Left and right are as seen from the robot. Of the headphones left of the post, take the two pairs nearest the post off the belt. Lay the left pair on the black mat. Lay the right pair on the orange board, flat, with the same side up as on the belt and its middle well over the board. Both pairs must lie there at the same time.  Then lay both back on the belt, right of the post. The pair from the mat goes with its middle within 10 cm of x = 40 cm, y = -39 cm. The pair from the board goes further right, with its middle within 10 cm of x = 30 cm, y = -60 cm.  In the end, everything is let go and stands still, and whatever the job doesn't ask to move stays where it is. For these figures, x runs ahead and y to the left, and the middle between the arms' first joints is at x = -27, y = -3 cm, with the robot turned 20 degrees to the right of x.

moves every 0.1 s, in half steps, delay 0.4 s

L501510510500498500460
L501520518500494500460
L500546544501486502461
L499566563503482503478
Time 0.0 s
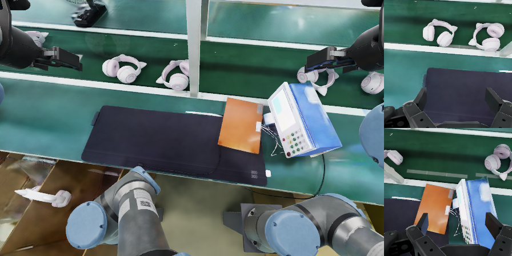C564 R581586332500588548600501498087 L414588339502588548600500495087

L501590587503476503494
L501598593503474503500
L500604599503470503500
L500604599503470503500
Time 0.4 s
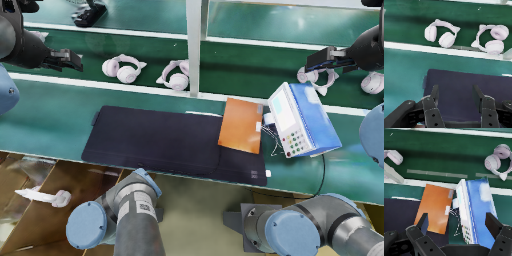C564 R581586332500588548600501498087 L414593344499587549600501500051

L501604601503470503500
L500604599501472504500
L500602599501472504500
L500600599501470504500
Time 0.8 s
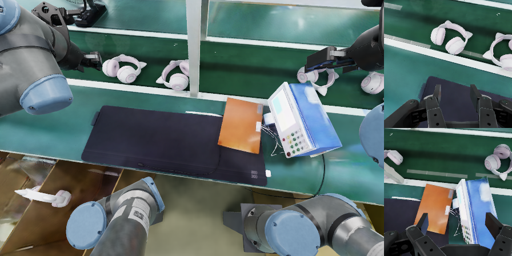C564 R581586332500588548600501498087 L413610361488586550598503517048

L501596603501470504500
L501596603501470504500
L500592606499470504500
L501590608499468504500
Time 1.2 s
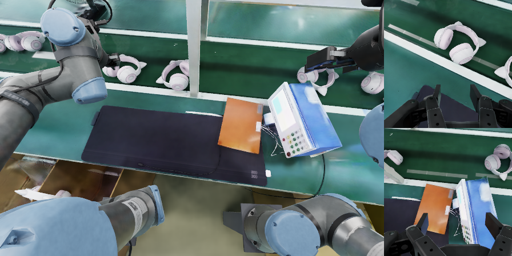C564 R581586332500588548600501498087 L413629379477585547593505535048

L502582612497466503500
L503578615496464501500
L503564617494462500500
L502554622492462500500
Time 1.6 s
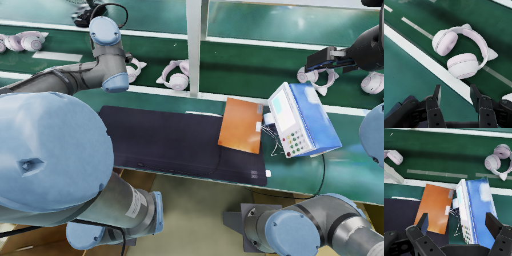C564 R581586332500588548600501498087 L414646398466584542585508553048

L503536624491460496500
L503528626488460495500
L504518613490462492500
L505512602490466494500
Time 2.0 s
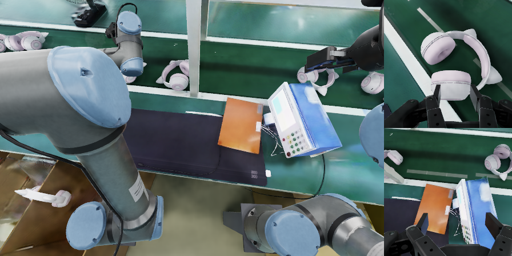C564 R581586332500588548600501498087 L414659419457585530570510570048

L505508569493476496500
L503504549495484497500
L501504518498492499500
L500502508
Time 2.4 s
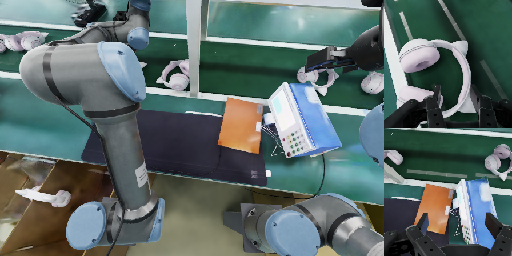C564 R581586332500588548600501498087 L414664441455588514552513585048

hold
hold
hold
L498510501499500496500
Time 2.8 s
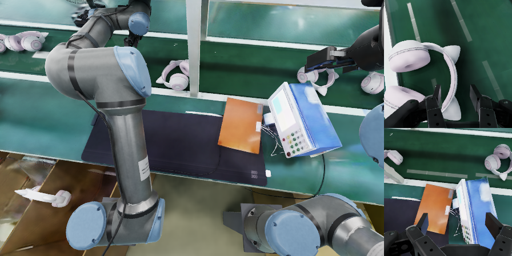C564 R581586332500588548600501498087 L415664449455589507543515589048

L496520499496500493500
L487544497493500483500
L481564497490500480500
L475580499493500481500
L475582499495500489500
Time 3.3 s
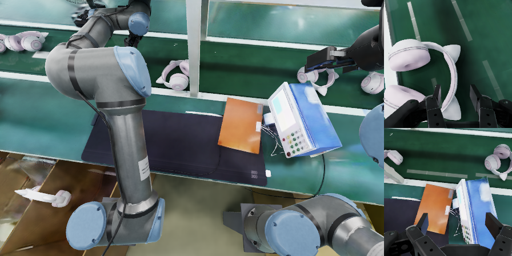C564 R581586332500588548600501498087 L415665449456590506543515589048

L477566500
L483552498
L489532499498500501460
L493522498498500501460
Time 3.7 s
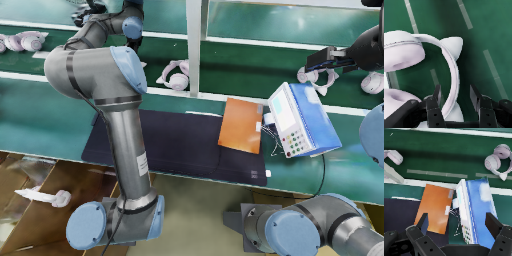C564 R581586332500588548600501498087 L411676449466594502545514588048

L496510499498500501460
L498504501500502500469
L498504499500500500485
L499502498500500500489
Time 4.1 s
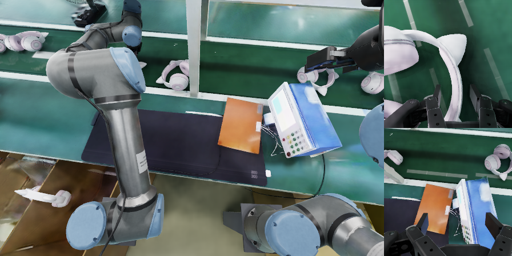C564 R581586332500588548600501498087 L409685449468595501545514588039

L499490498500500500490
L499480498500500500490
L500454500
L501436502
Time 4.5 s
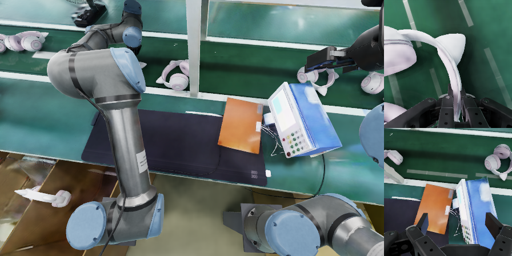C564 R581586332500588548600501498087 L408686449468595501545514588010

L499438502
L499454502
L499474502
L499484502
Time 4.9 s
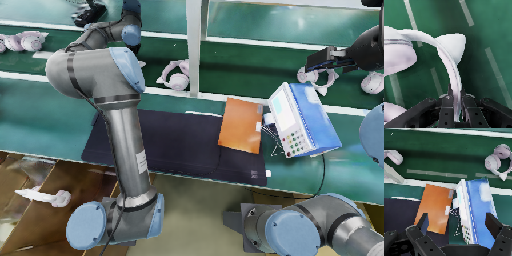C564 R581586332500588548600501498087 L408682449468595501545515588010

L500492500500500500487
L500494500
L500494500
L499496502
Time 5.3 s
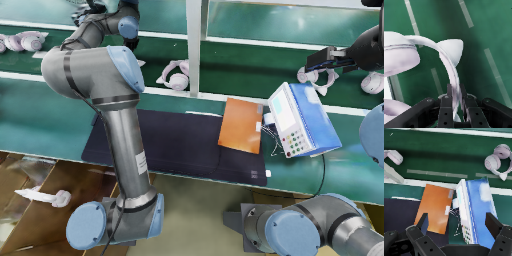C564 R581586332500588548600501498087 L408675449468595501545515588008

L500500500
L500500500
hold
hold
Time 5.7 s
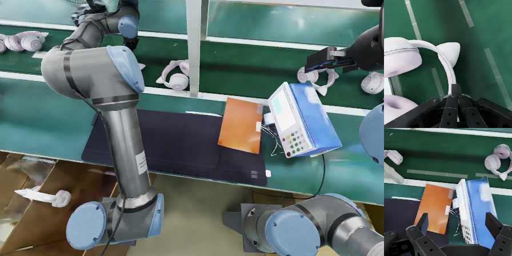C564 R581586332500588548600501498087 L408675449468595500545515588000

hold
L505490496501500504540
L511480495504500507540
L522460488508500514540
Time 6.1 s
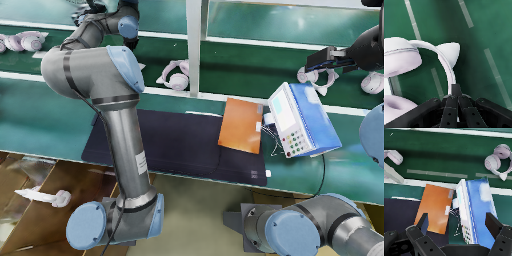C564 R581586332500588548600501498087 L408675449468595501545515588000

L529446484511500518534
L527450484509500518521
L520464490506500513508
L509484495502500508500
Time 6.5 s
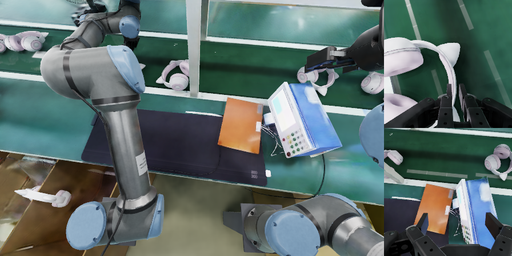C564 R581586332500588548600501498087 L409672448465594502545515588020

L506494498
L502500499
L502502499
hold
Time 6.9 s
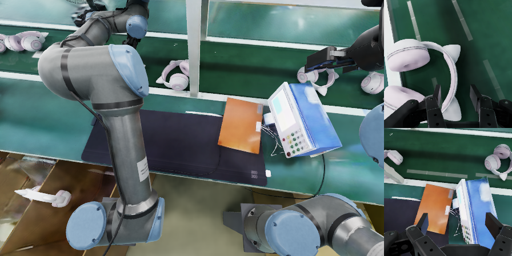C564 R581586332500588548600501498087 L413665446456590507543514589048

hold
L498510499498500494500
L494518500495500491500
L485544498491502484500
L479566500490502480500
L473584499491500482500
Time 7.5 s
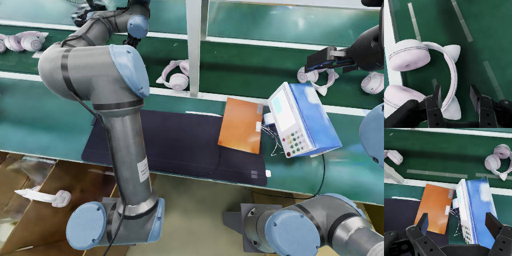C564 R581586332500588548600501498087 L414664446455589507543514589048

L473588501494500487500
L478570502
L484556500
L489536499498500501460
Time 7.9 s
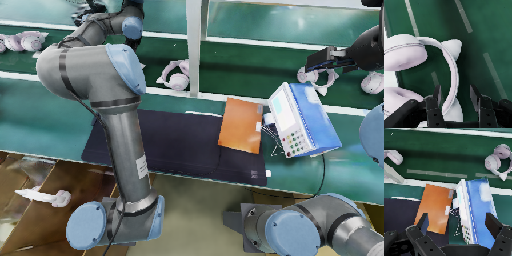C564 R581586332500588548600501498087 L411672446464593503545514588048

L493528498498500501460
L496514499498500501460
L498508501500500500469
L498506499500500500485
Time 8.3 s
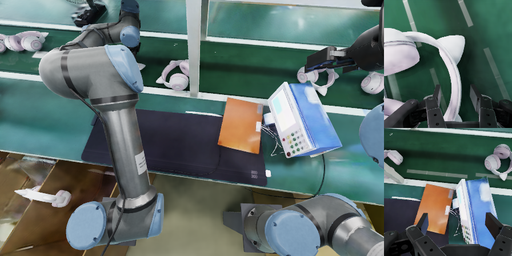C564 R581586332500588548600501498087 L408683446468595502546513588048

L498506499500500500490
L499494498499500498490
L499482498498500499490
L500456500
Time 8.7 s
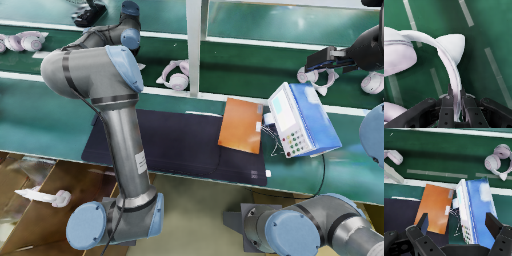C564 R581586332500588548600501498087 L407685446468595502546514588011

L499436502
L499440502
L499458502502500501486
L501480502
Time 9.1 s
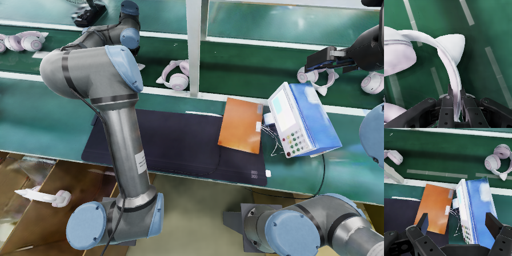C564 R581586332500588548600501498087 L407684446469595501546514588010

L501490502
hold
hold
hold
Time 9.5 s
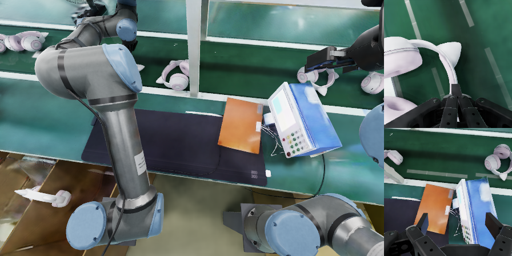C564 R581586332500588548600501498087 L407675446468595501545514588000

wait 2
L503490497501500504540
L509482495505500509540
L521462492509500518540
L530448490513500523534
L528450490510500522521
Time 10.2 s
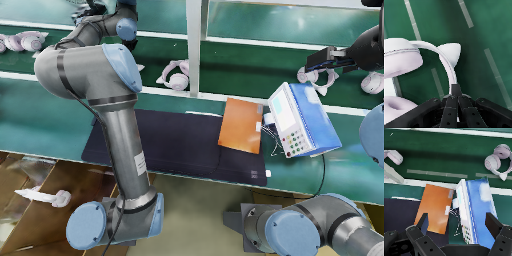C564 R581586332500588548600501498087 L407674446468595502545514588000

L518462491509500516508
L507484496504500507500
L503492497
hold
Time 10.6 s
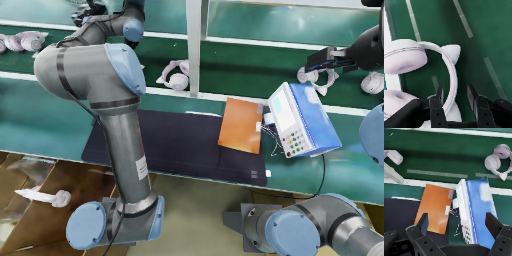C564 R581586332500588548600501498087 L411668445457590507544514589044

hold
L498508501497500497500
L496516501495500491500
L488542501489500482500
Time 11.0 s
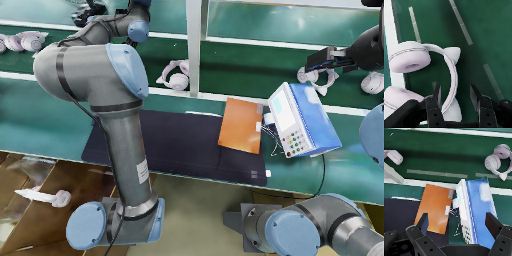C564 R581586332500588548600501498087 L412664444453588509543514589048

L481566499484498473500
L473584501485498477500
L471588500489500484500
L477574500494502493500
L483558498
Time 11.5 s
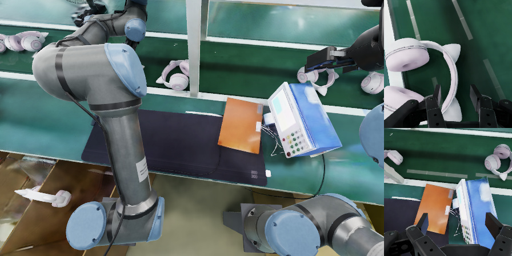C564 R581586332500588548600501498087 L411668444459591506544514589048

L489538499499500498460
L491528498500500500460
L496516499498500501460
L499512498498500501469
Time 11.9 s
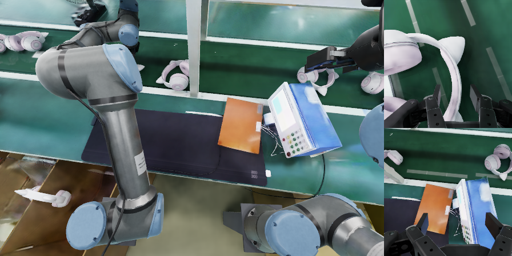C564 R581586332500588548600501498087 L407681444468595500545515588048

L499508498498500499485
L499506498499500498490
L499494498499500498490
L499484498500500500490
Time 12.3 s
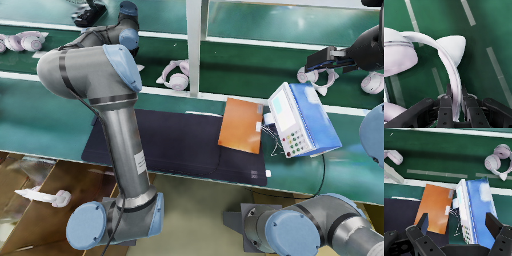C564 R581586332500588548600501498087 L406685444468595500545515588013

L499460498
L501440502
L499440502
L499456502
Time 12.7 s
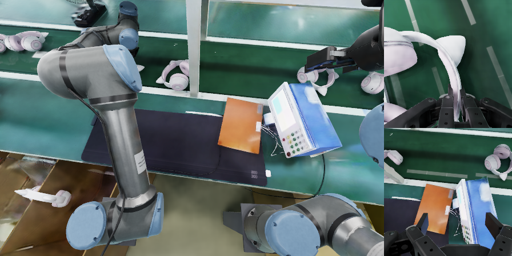C564 R581586332500588548600501498087 L406685444469595500545515588010

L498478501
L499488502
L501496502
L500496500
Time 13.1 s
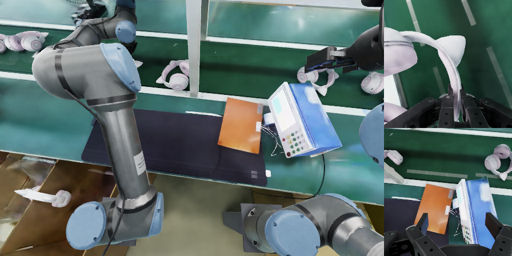C564 R581586332500588548600501498087 L406676443469595500545515588010

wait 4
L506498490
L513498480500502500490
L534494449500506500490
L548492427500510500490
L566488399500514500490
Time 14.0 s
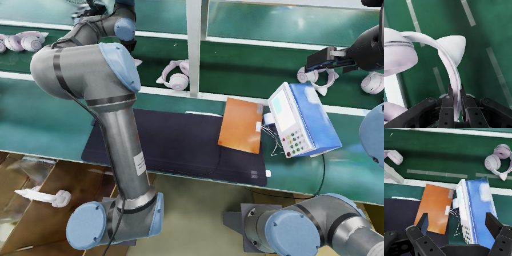C564 R581586332500588548600501498087 L406674443468595500545515588010

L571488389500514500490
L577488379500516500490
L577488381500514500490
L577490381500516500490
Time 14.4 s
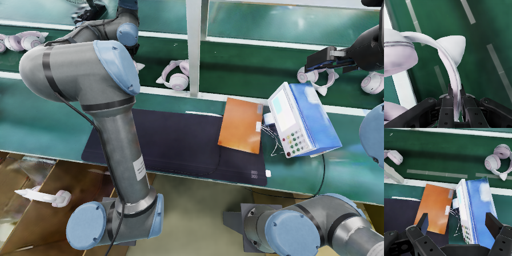C564 R581586332500588548600501498087 L412673433468595501549515586010

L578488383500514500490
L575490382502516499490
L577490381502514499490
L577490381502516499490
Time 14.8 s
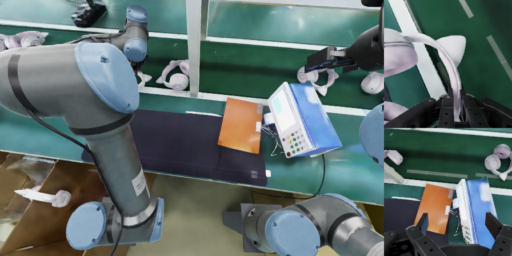C564 R581586332500588548600501498087 L426671412468595504556515581010

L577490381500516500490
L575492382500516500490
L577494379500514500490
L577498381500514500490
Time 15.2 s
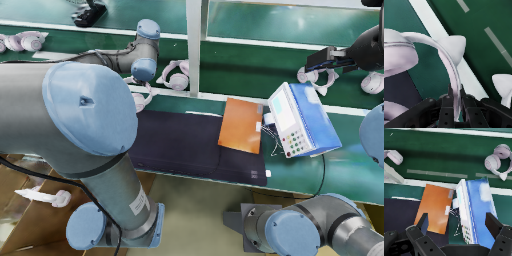C564 R581586332500588548600501498087 L440669390469595508564515576010

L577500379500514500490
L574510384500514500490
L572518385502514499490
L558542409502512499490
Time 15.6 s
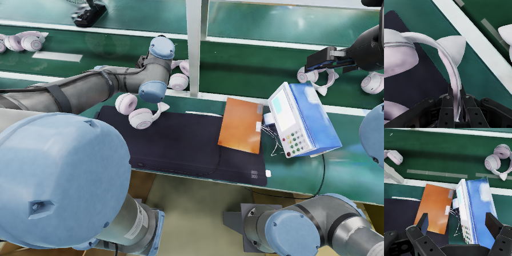C564 R581586332500588548600501498087 L454667368470595511571515569010

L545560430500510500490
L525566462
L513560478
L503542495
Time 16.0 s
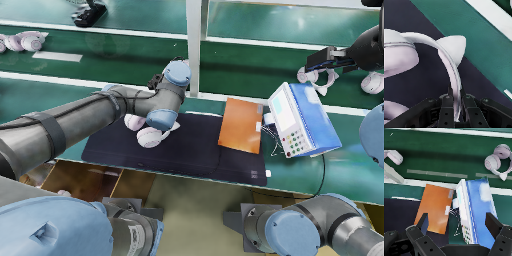C564 R581586332500588548600501498087 L467670347471595514577514562010

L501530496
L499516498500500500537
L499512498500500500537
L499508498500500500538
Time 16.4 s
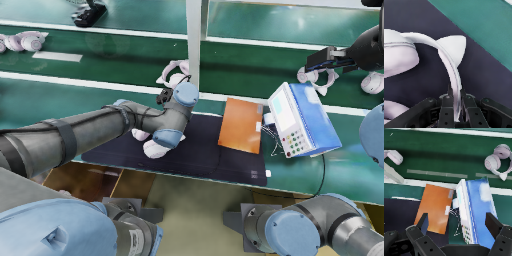C564 R581586332500588548600501498087 L472680340472595515579514560011

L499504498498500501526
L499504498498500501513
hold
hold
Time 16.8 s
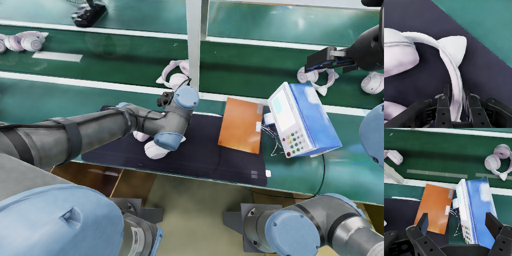C564 R581586332500588548600501498087 L472682340472595516579514560028

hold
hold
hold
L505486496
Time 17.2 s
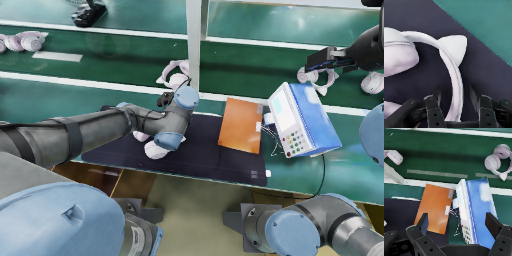C564 R581586332500588548600501498087 L472683340472595515579514560048

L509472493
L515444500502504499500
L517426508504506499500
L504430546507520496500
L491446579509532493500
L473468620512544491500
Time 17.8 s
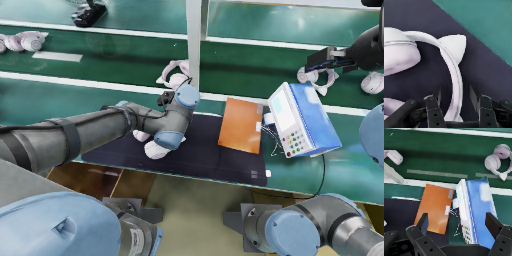C564 R581586332500588548600501498087 L473680339472595515579514560048

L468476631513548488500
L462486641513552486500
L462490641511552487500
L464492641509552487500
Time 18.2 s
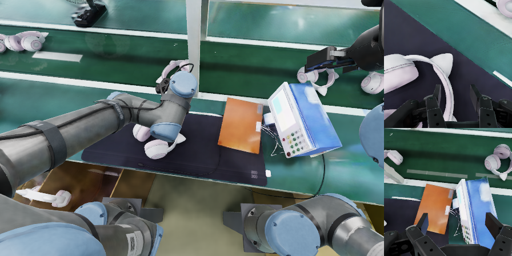C564 R581586332500588548600501498087 L473669349477595523587510548048

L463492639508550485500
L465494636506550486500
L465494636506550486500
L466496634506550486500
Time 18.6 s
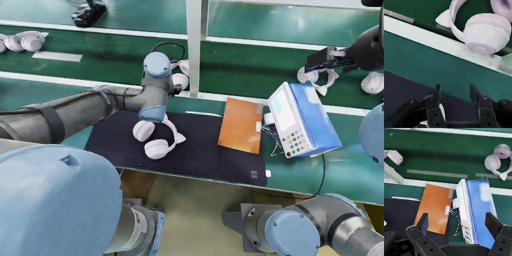C564 R581586332500588548600501498087 L466666374494594534598499518048

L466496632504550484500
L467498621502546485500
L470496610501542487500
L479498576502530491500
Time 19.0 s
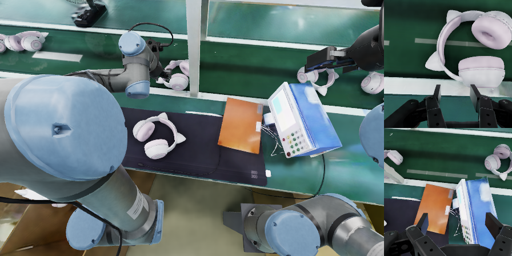C564 R581586332500588548600501498087 L460665400515592537599490486048

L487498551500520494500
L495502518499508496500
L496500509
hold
